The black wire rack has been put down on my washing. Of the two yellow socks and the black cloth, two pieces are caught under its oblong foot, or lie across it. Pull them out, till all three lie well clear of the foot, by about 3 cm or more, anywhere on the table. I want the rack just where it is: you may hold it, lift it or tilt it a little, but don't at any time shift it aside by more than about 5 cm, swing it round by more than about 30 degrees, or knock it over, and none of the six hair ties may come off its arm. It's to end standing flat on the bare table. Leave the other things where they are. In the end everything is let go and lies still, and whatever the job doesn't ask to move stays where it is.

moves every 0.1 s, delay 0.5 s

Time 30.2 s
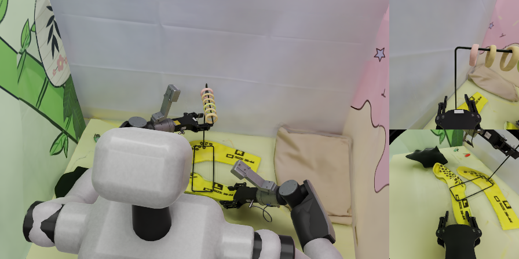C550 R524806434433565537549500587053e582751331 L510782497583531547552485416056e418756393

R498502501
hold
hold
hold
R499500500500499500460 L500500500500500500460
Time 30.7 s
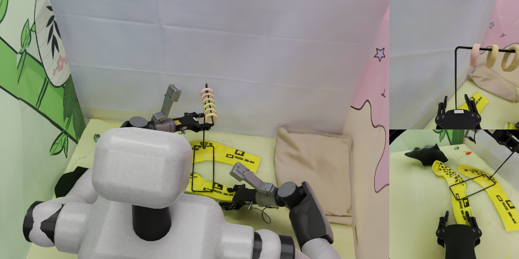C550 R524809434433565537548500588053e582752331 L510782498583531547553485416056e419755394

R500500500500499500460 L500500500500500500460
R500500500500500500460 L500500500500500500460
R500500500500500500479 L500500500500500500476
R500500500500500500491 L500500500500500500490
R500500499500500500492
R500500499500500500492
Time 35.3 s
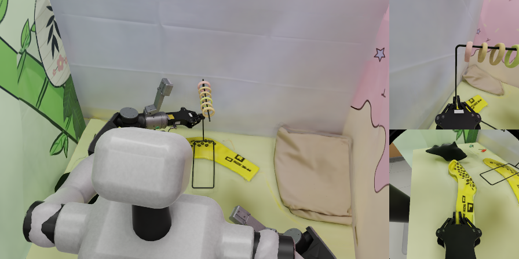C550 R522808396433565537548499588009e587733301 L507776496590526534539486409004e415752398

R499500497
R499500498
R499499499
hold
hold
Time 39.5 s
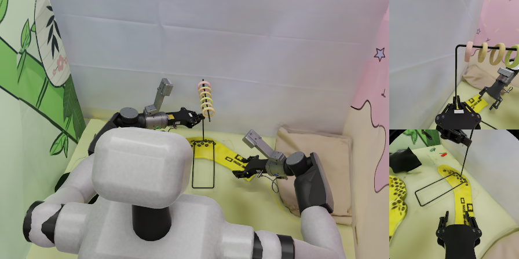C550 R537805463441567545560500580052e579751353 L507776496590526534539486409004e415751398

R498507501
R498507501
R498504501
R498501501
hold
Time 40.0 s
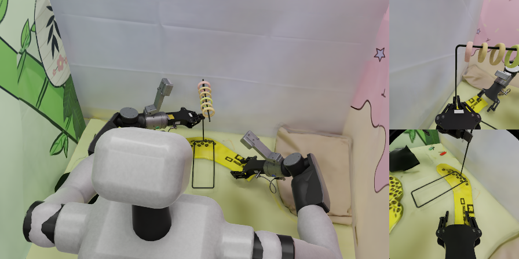C550 R536808464441567545560500580052e578752354 L507776496590526534539486409004e415751398

hold
hold
hold
hold
hold
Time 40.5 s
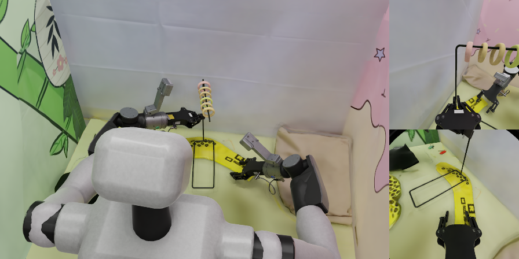C550 R536810464441567545560499580052e577752355 L507776496590526534539486409004e415751398

R500501500500500500460
R500501500500500500460
R500501499500500500461
R500500500500500500480
R500500500500500500492
R500500500500500500493
R500500500500500500493
R501496490500504500493
R501492479500508500493
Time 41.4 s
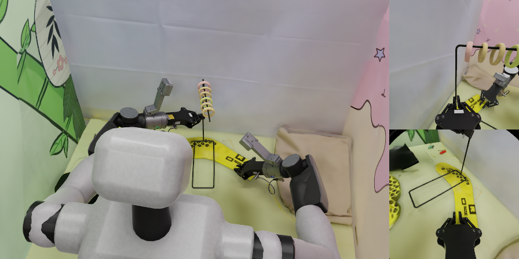C550 R536810464441567545560500580009e577752355 L507776496590526534539486409004e415751398

R502496471499513500493
R502500468499517500493
R501503466499517500493
R501503466499517500493
R500503467499518501493
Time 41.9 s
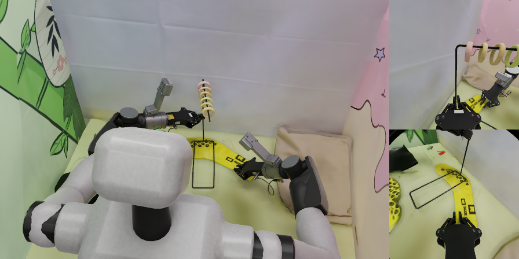C550 R536808461444567549565499576009e577753348 L507776496590526534539486409004e415751398

R498502468499518501493
R498503470499518501493
R498502473500518502493
R499502476500518502493
R499502478499519501493
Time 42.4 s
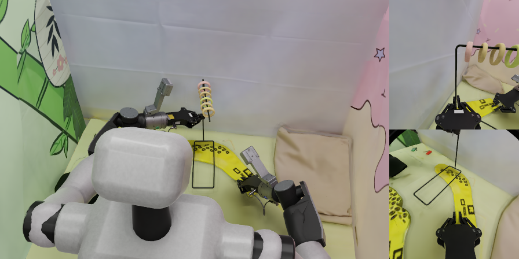C550 R538808448463567564586498551009e573757326 L507776496590526534539486409004e415751398

R499502481499519501493
R498501482500518502493
R498502483499518502493
R497502485499517501493
R496501490500510501493
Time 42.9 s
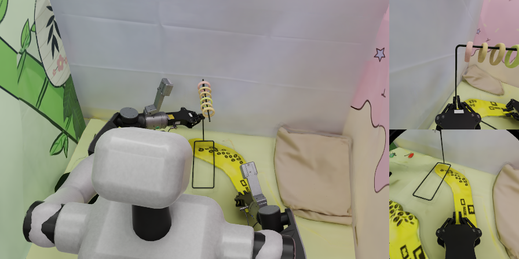C550 R539808436487567573598498520009e558760308 L507776496590526534539486409004e415751398

R496500492500508502493
R500500492500509500493
R498500492500510501493e489498495
R498501493500508501493e497498497
R498500494500507500493
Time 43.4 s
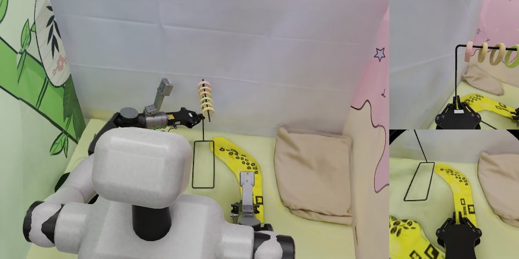C550 R539809429507567574600499491009e539761300 L507776496590526534539486409004e415751398

R499500493500508500493
R498500496500505501493
R498501498e504500500
Re508500500
hold
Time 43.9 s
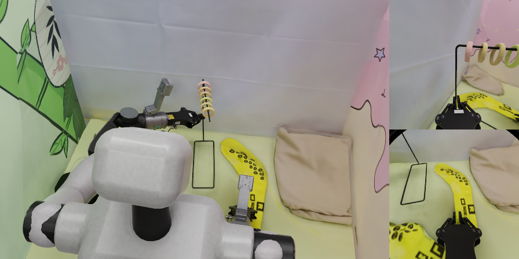C550 R540809425519567572597499475009e533760297 L507776496590526534539486409004e415751398

R500499501
hold
hold
hold
hold
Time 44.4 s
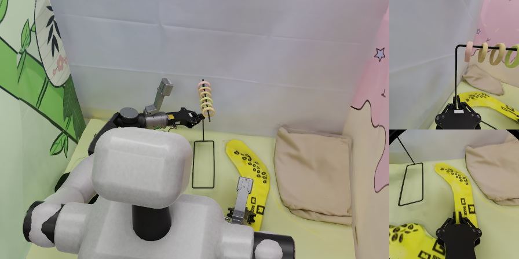C550 R540809424522567571596499471009e532760297 L507776496590526534539486409004e416751398

hold
R500498501500500500529 L501510500499501501497
R500496501500500500529 L502521499
R501489501500500500522 L502523499
R501483502500500500505e513502503 L502521499498501500497
R502477504e514503505 L502511499
R502476505 L501503500
R501479504
R501483503
R501489502e508502505
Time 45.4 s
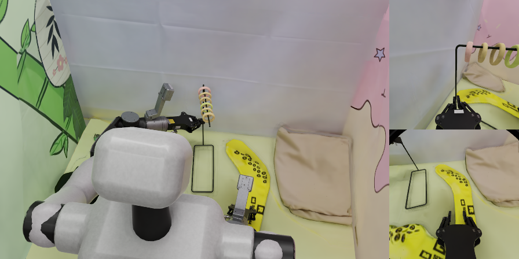C550 R540805424522567570595500470036e532760297 L507784496590528533538485409004e417751399

R502491502e511502505
R502492502
R501492502
R501493501
R501492501
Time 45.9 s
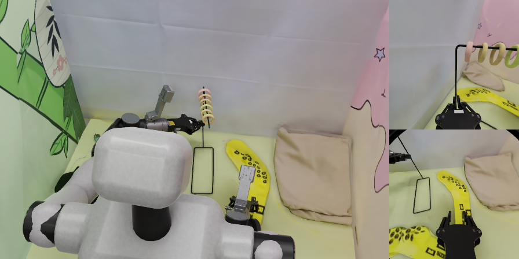C550 R541796426522567571596500470036e536761300 L508785496590528532538484409004e418751399

R501492501e508502505
R501494501e510502504
R501497501
hold
hold
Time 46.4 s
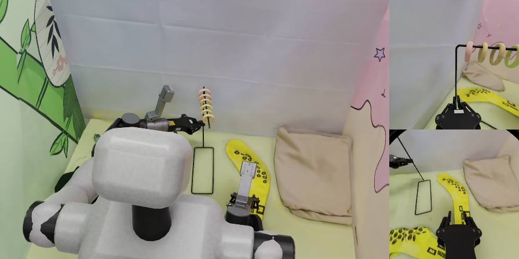C550 R541792427522567571596499471036e538762301 L508785496590528532537484409004e418751399

hold
L498499499500500500537
L495498498500500500537
L483493494500499501529
L472488492500499501509
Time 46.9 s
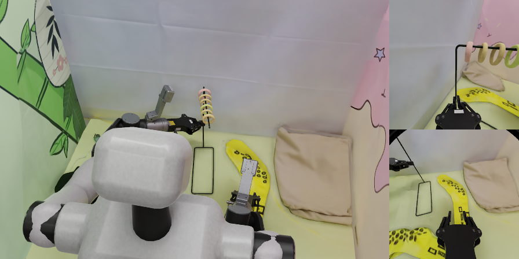C550 R541791427522567571596500471036e540762302 L508785496591528532537484409004e418751399

L471473492
L475461492
L484461495
L489469498
L494486499
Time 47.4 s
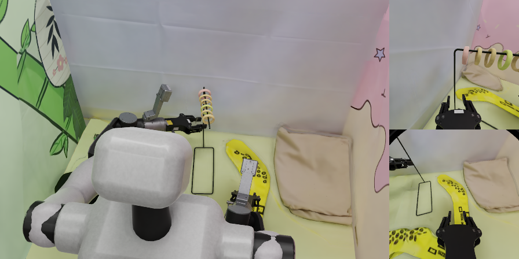C550 R541791427522567571596499471036e540762302 L503781494591528532538484409040e414752397

L496496501
L497502501
L497502501
L497502501
L498502501
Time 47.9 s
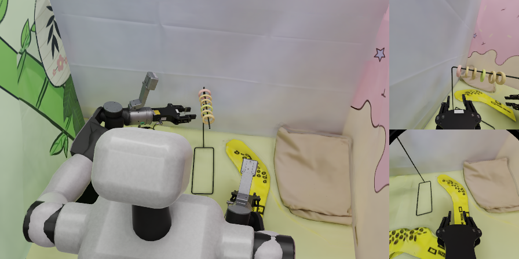C550 R541791427522567571596499471036e540762302 L496765491591527532537485408040e405752394

L499502500
L499501500
hold
hold
hold
hold
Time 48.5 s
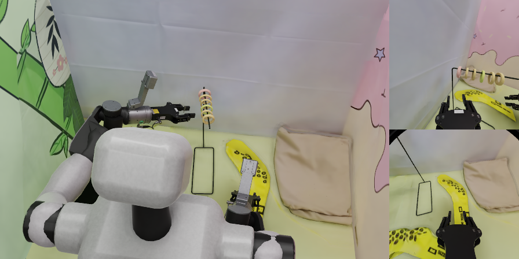C550 R541791427522567571596499471036e540762302 L496765491590528533538484409040e404752394

hold
hold
hold
hold
hold
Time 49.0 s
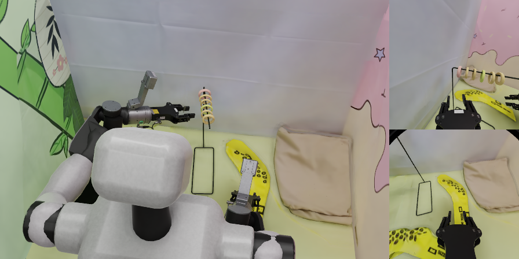C550 R541791427522567571596499471036e540762302 L496765491590528533538485409040e404752394

hold
hold
hold
hold
hold
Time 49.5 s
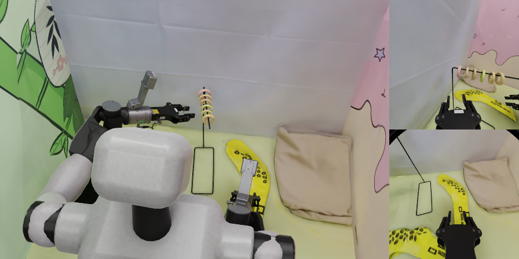C550 R541791427522567571596499471036e540762302 L496765491590528533538485409040e404752394

done
